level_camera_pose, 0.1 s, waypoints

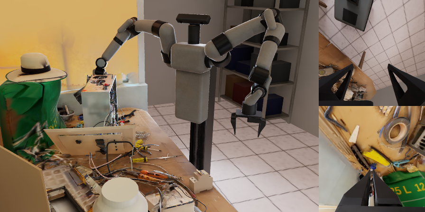R -393 615 1734, -23 97 -7, 5 -6 -100, 5. L 362 543 1160, 0 100 0, 97 0 -25, 89. Base. Camera 713, 0 34 94, 100 0 0
R402654684477597493505494400005 L591636540500600500597500475089 B500500500

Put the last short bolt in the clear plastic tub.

R374654680460591489491485402000
